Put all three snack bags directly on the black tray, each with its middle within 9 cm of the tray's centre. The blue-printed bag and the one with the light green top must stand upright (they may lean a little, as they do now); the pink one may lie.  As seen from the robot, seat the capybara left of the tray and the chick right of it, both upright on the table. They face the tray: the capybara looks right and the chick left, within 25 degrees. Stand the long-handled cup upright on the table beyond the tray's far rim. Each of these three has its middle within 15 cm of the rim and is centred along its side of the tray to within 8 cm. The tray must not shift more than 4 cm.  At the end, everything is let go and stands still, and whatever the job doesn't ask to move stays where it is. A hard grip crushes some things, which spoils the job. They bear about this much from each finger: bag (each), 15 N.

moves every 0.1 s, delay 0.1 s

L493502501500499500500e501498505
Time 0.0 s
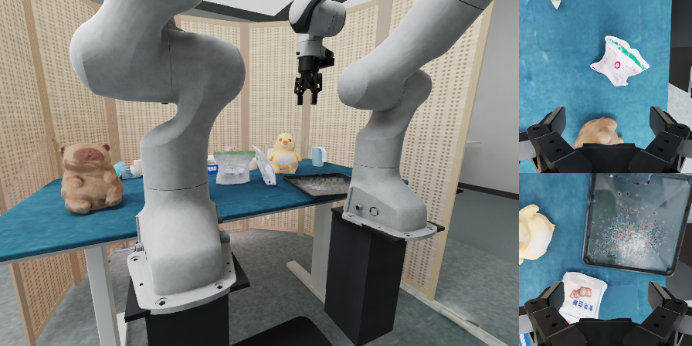C513 R548483478500600503539503408085e595402367 L434486427500600499538499407085e480401319

L474507503500495500500e502492519
L446516504500490500500e500485538
L424524501500487500500e494481554
L413529492500486500500e484483558
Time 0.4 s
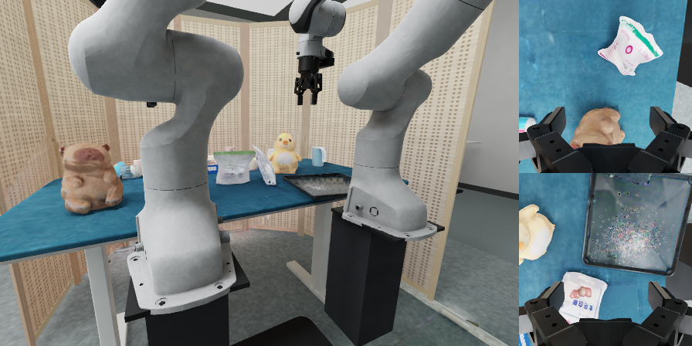C513 R548483478500600503539503408085e595402367 L415491427500600500550499414085e478398330

L414531482500486500500e477488553
L422531475500487500500e472492544
L439527475500490500500e473496532
L464516484500494501500e482499517
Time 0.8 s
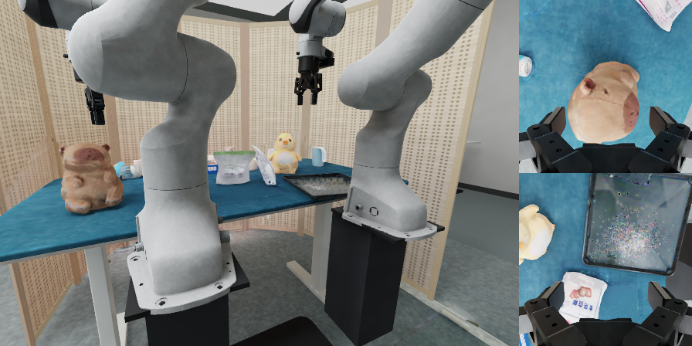C513 R548483478500600503539503408085e595402367 L382504417501600500566499425085e470393347

L488504495e495500505
L501499501
hold
hold
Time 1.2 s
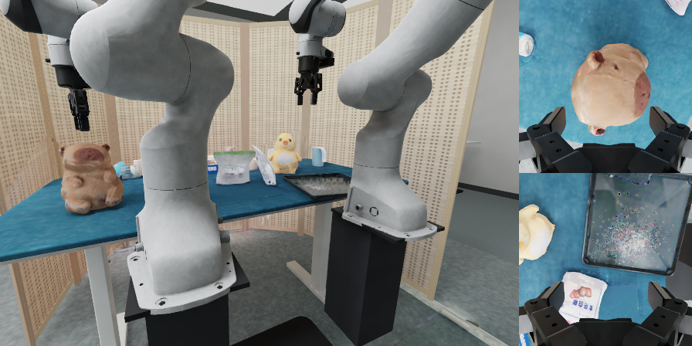C513 R548483478500600503539503408085e595402367 L379505416500600500568500426085e466393351

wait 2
L500514500500499500500
L501528500500498500500
L500525501
L499519502
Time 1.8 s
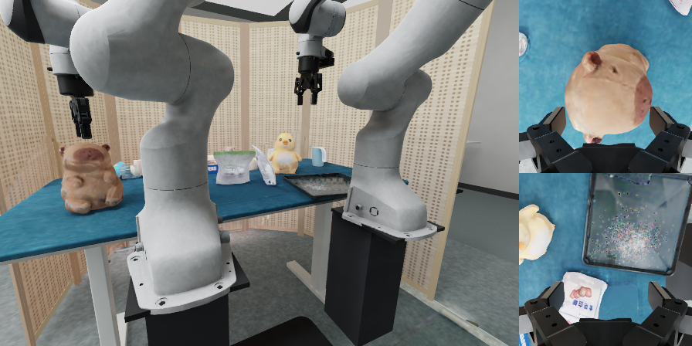C513 R548483478500600503539503408085e595402367 L380514415500600499569500428085e464393353

L499514501
L500516500
L499513501
L499506501
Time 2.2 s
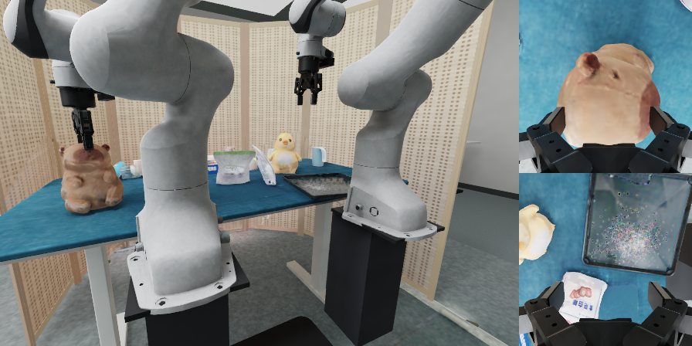C513 R548483478500600503539503408085e595402367 L380518416500600500569500428085e461393355

L500506500
L500506500
L500505499500492499500
L499504498500484499500
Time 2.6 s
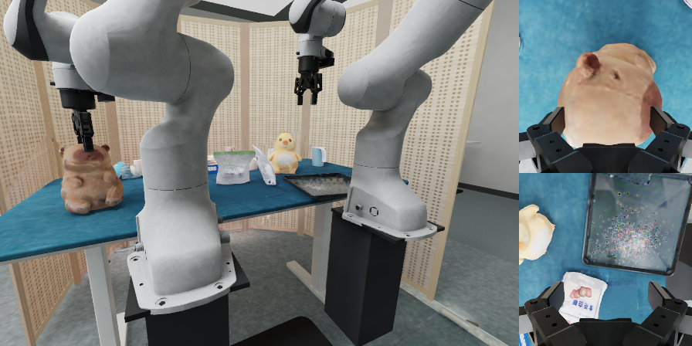C513 R548483478500600503539503408085e595402367 L379519416500600500573500431085e460393355

L498504498500482500500
L499504498500482500500
L499504498500482500500
L500503497500482499500
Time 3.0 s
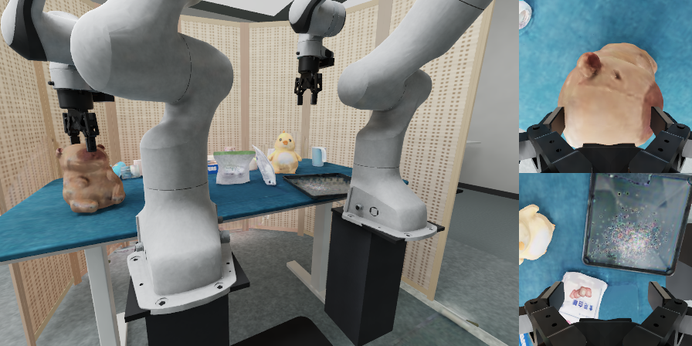C513 R548483478500600503539503408085e595402367 L378519414500600500589501454085e460393356

L500503497500482499500
L501503497499482500500
L501503497499482500500
L501503497500482500500
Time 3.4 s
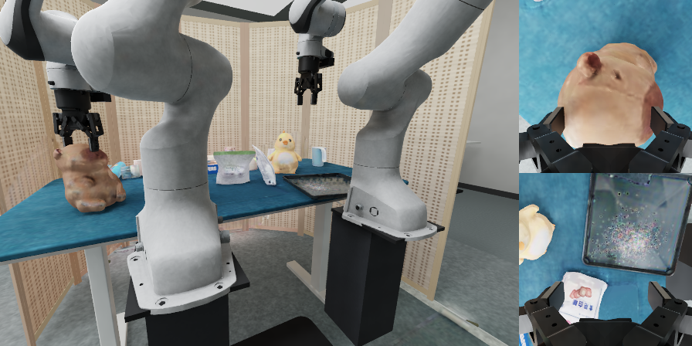C513 R548483478500600503539503408085e595402367 L378519414500600500598500480085e460393356

L501503496500482499500
L501503497500482499500
L502503497500482500500
L503503497500482500500
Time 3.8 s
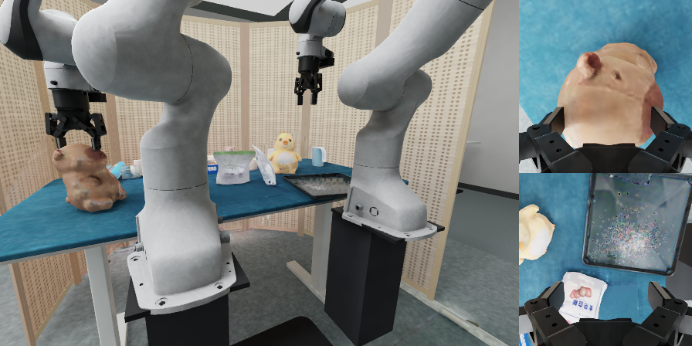C513 R548483478500600503539503408085e595402367 L378519412500600500600500507085e461393356

L503503497500482500500
L503503497500481499500
L503503497500481499500
L503503497499482499500
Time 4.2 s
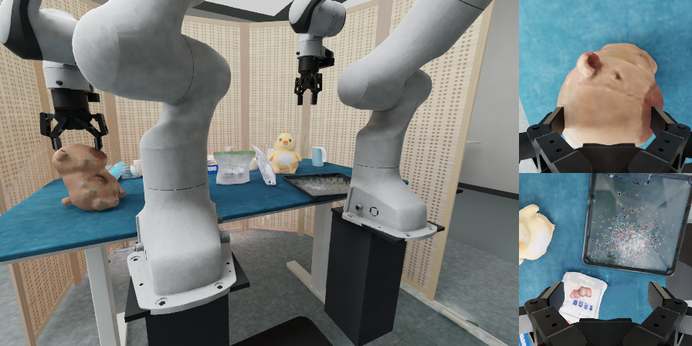C513 R548483478500600503539503408085e595402367 L378519411500600501594500535085e462393356

L503502498499490500500
L503502499
L502502499
L501502499
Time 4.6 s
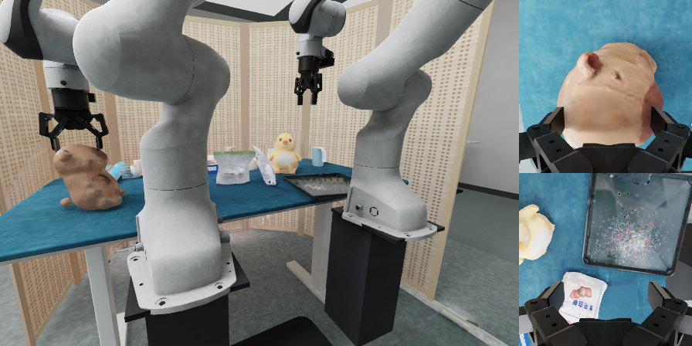C513 R548483478500600503539503408085e595402367 L379519410500600500590500543085e462393355

L501502500
L501502500
L501502500
L500502500
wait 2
L497491498501502500500
L494481496501504500500
L491479494503510501500
L491483495505515501500
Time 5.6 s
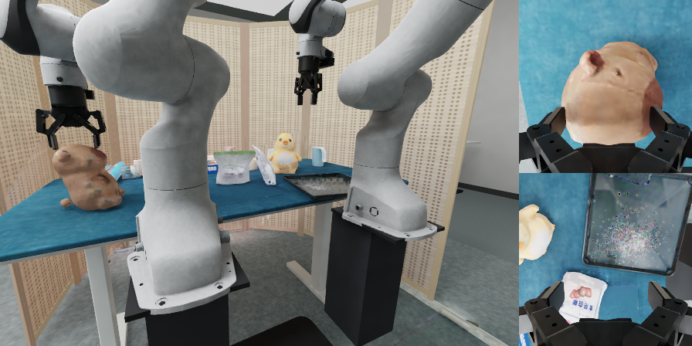C513 R548483478500600503539503408085e595402367 L376515409499600501593501536085e464393354

L492492495506517501485
L490493496506518501485
L490491496506517501489
L490491496506517500500
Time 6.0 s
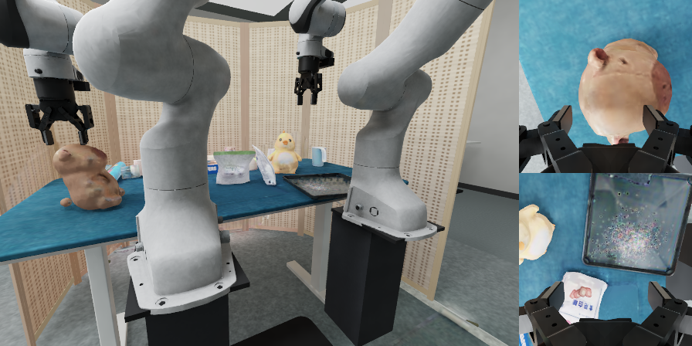C513 R548483478500600503539503408085e595402367 L373513406499600509599500511070e465393351

L490493496507517500500
L490494496507517499500
L489496495506518499500
L488496496506518499500
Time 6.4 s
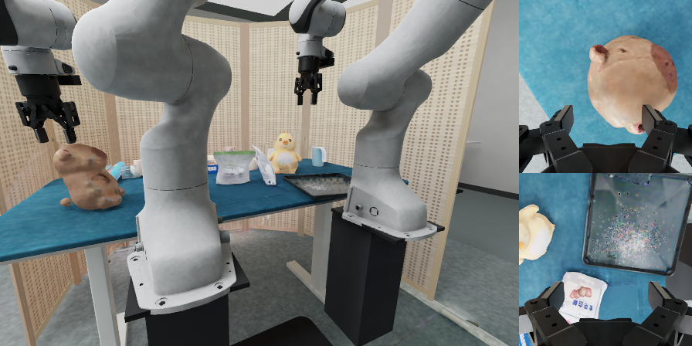C513 R548483478500600503539503408085e595402367 L369512404503599516599500484070e462393350

L488496497506517498500
L488496496506517498500
L487496496506517498500
L488496496506517498500
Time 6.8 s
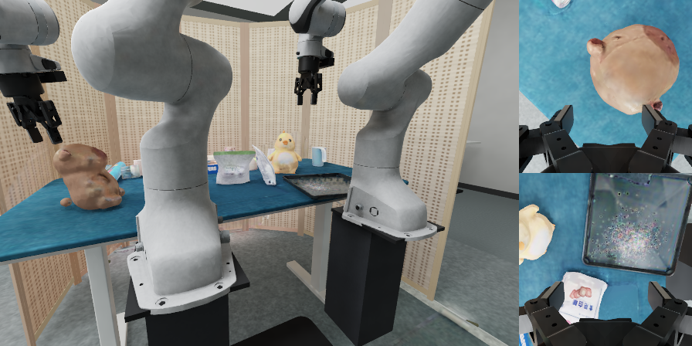C513 R548483478500600503539503408085e595402367 L364511401510597522592500460070e457394352

L489496496506518497500
L488495496505518497500
L487495496505517496500
L488496496505517496500
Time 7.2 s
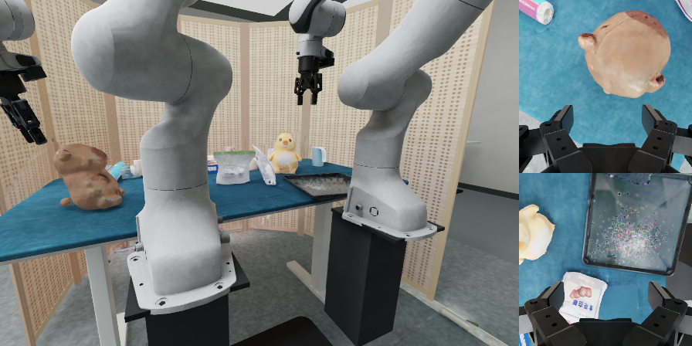C513 R548483478500600503539503408085e595402367 L361511399520595524578499437070e450395355

L489496495505516496500
L490496496504513497500
L491495497503511498500
L492496498503511498500
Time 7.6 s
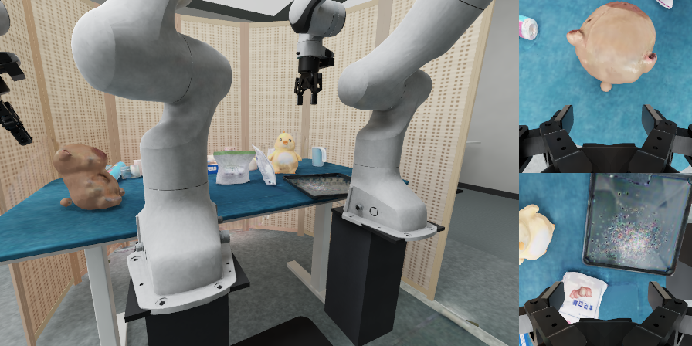C513 R548483478500600503539503408085e595402367 L357511397530593524564499423070e442397358

L493496497503510498500
L492496497502510497500
L494495498502508498500
L496495500501504499500
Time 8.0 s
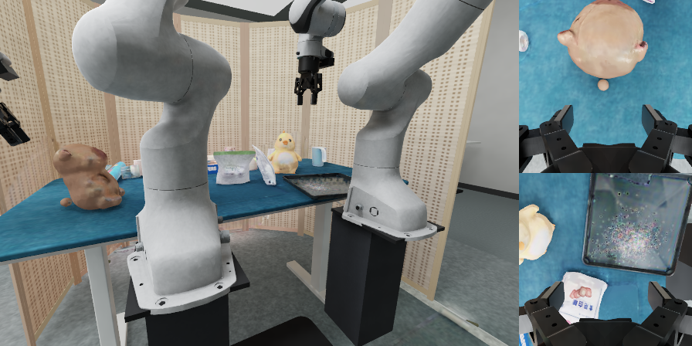C513 R548483478500600503539503408085e595402367 L355511396536591521552499415070e438399361

L498496500
L499496500
L499496500
L499496500
L500496500
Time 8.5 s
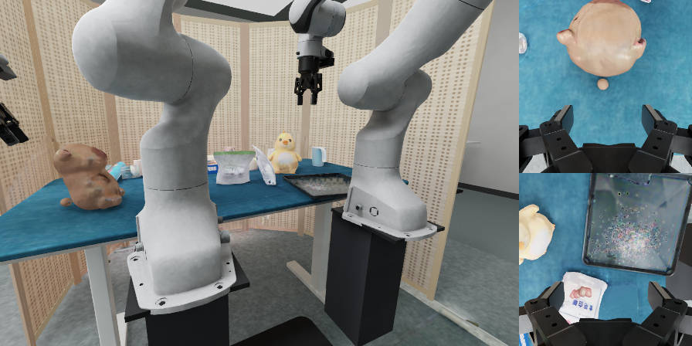C513 R548483478500600503539503408085e595402367 L354511395536591522552500414070e437399361

L500498501
hold
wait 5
R499500502500499500500e499499502
R498499507500496500500e497496507
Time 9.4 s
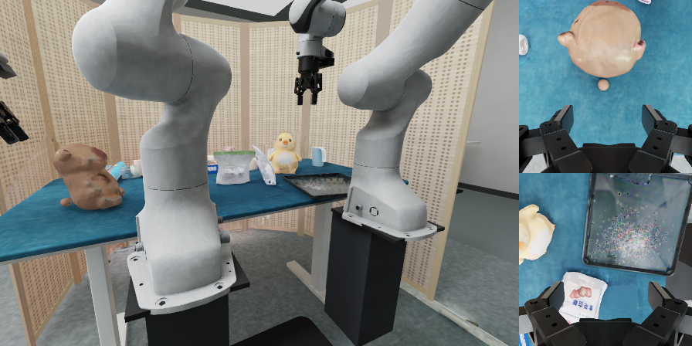C513 R548483478500600503539503408085e594401368 L354510396536591522552500414070e437399361

R496498514500492500500e493492515
R494498522499488499500e489488524
R493499529499485499500e485486531
R491501535499483499500e483486536
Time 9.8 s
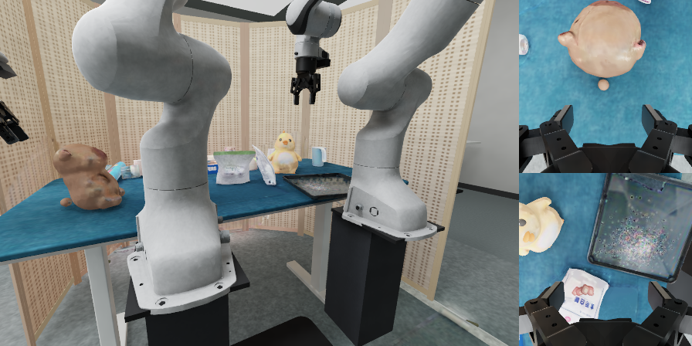C513 R545482486500600503554502416085e591398376 L354510396536591522552500414070e437399361

R491503539499481500500e482488540
R490505541499479500500e481489543
R490507544499478500500e481492546
R489511546499478500500e481495548
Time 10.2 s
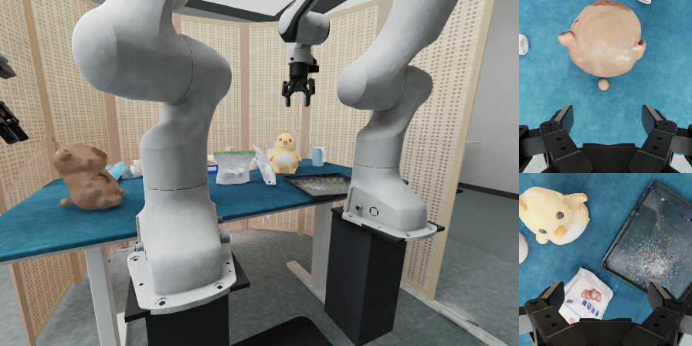C513 R541484503500600502578501437085e584394393 L354510396536591522552500414070e437399361

R490515546499477500500e481498550
R491518545499478500500e482502549
R493519543499479500500e484505546
R493520540499480500500e485507543
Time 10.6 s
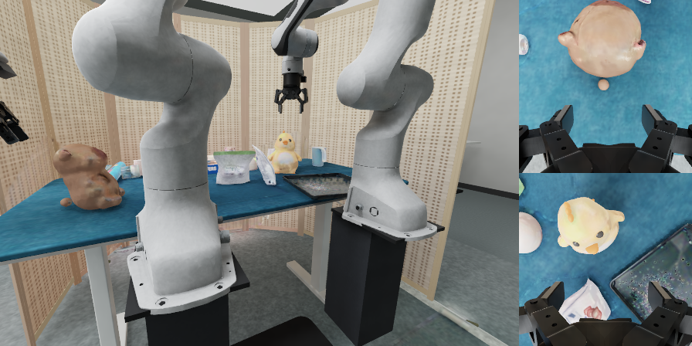C513 R537492521500600501594500466085e577394412 L354510396536591522552500414070e437399361

R495521536499482500500e487509538
R495520530500484500500e490509532
R496516524500487500500e492508526
R498512517500491500500e495507519
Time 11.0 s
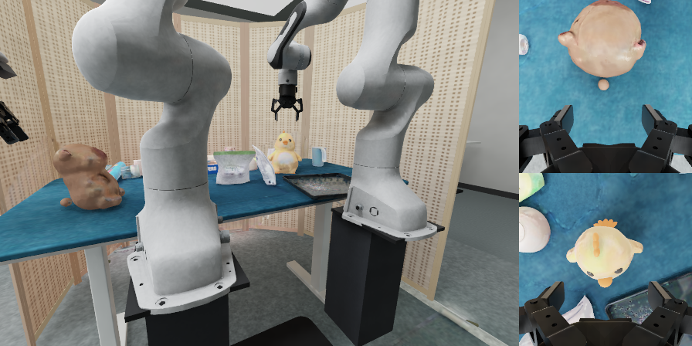C513 R535500534500600500599500490085e572397425 L354510396536591522552500414070e437399361

R499507510500495500500e497504511
R500503504e499502505
hold
hold
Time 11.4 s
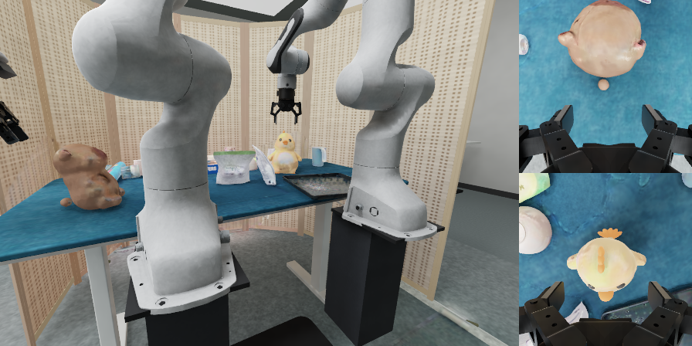C513 R535502536500600500600500494085e571399430 L354510396536591522552500414070e437399361

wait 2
R500515501
R500530501500499500500
R499532501
R499530501
R500527500
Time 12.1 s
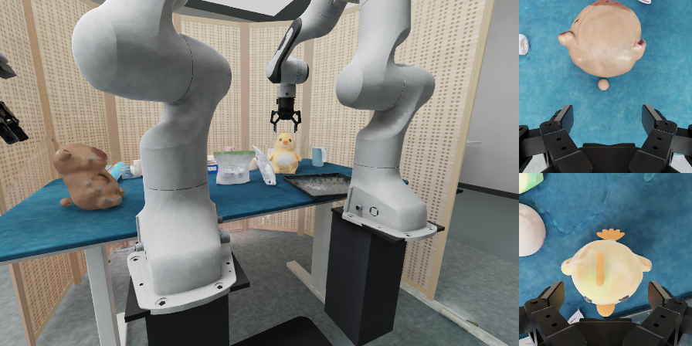C513 R535513536500600500600500495085e570401434 L354510396536591522552500414070e437399361

R500528500
R500517502
R500501502
R500497499499500500482
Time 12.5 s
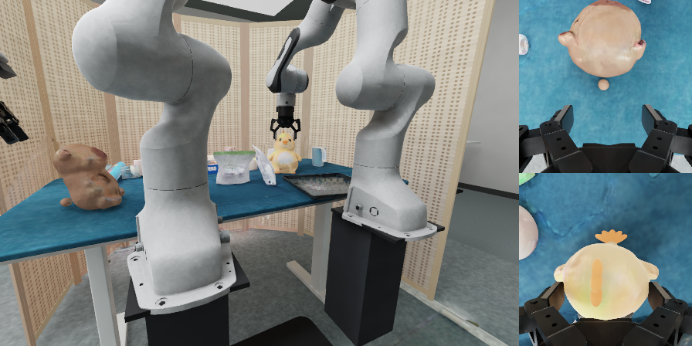C513 R535520537500600501600500495085e569402437 L354510396536591522552500414070e437399361

R500499498499500500482
R499499500500500500485
R499499499500500500491
R504489496500500500491
